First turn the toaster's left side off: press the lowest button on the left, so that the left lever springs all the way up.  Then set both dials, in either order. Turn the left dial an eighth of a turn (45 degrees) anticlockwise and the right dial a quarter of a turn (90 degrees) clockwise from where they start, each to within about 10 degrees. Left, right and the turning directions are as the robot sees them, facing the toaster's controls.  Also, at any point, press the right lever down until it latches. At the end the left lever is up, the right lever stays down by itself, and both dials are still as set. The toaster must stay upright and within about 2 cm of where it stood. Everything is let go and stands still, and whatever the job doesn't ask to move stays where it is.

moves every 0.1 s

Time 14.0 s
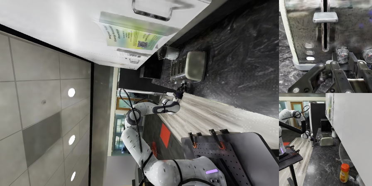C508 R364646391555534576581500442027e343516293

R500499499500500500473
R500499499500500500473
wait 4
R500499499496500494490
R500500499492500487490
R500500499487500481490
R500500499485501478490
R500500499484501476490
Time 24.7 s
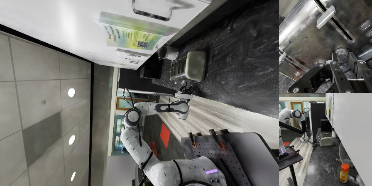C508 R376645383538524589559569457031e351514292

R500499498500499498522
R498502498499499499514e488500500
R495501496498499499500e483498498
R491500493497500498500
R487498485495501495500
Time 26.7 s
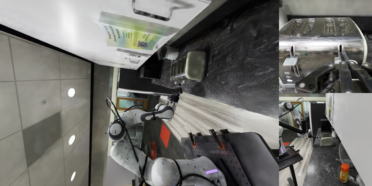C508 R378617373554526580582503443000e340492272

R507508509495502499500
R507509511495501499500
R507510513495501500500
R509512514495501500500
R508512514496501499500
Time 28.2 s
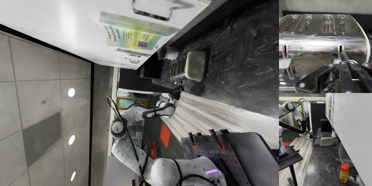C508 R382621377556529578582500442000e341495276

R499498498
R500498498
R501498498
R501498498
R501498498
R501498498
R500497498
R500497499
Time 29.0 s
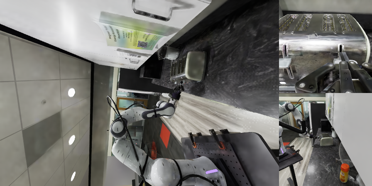C508 R382621377556529578581500442000e341495276

R500497499
R500498499
R500498499
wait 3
R500500498
hold
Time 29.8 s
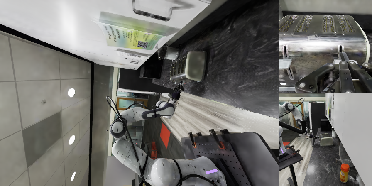C508 R382620377556529578581500442000e341495276

R500505499
R500509499
R499518500
R499526500
R500538501
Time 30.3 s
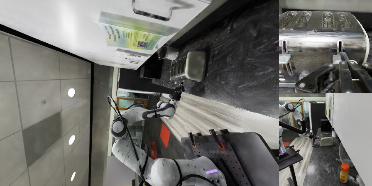C508 R381622376556529578581498442000e341496277

R500545502
R500547502
R500551502
R500550502499500503500
R500547501499500504500
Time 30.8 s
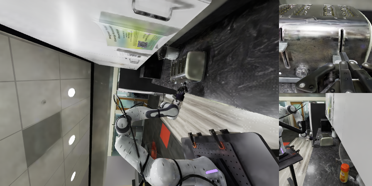C508 R381630376556527578581497442000e339502282

R500544501499500504500
R500544501499500504500
R500543501499500504500
R500544501499500504500
R500544501498500504500
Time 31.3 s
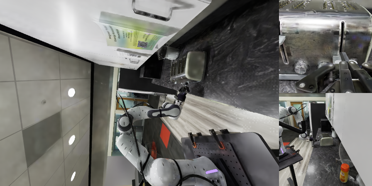C508 R381634376557526578581498442000e338505285

R500544501498500504500
R500542500499500504500
R500538500499500504500
R499536500498500504500
R499537500498500504500
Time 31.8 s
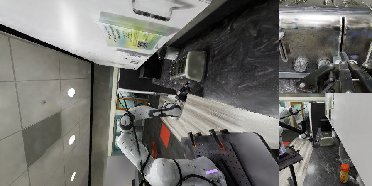C508 R381636376557525578581498442000e338506286

R499537500498500504500
R499536500498500504500
R499537500498500504500
R499537500498500504500
R499537500498500504500
R499529500498500504500
R500521500497500504500
R500502500497500504500
R500482501497500504500
R494466492498500504540
R488451482499500503540
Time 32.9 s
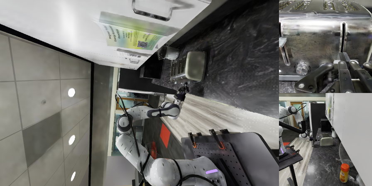C508 R381631376556528578581499442008e339502282

R481447469499500502540
R475448460499500501540
R476458462499499501540
R480468468499499501540
R489481479499499501540
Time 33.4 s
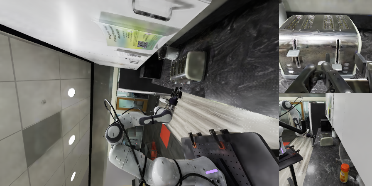C508 R374616367556529578581500442052e340489268

R495490489500500500535
R498497495500500500525
R498500499500500500515
R498501501500500500506
R497500502
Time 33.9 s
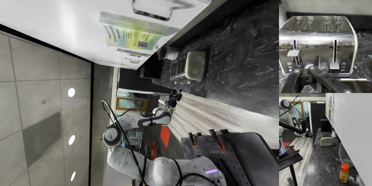C508 R373614363556529577581500441087e341487264

R498500502
R498500502
R500500502
R501500502
R502500502
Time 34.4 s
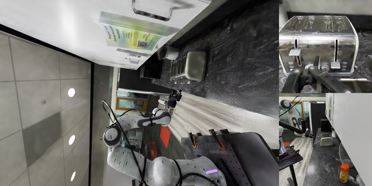C508 R372614363556529578581500442087e340487264

R502500502
R501500502
R500500502
R499501502
hold
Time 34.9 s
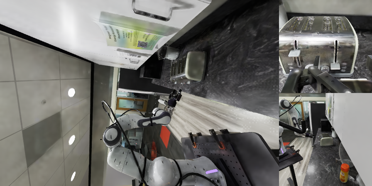C508 R372613364556529578581500441087e340487264

hold
hold
hold
hold
hold
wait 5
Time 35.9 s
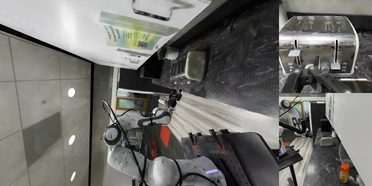C508 R372614364556529578581500441087e340487264

hold
hold
hold
hold
hold
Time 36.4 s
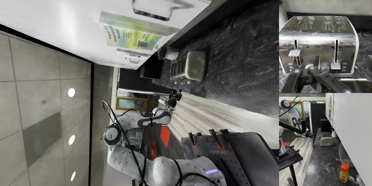C508 R372614364556529578581500441087e340487264

hold
hold
hold
hold
hold
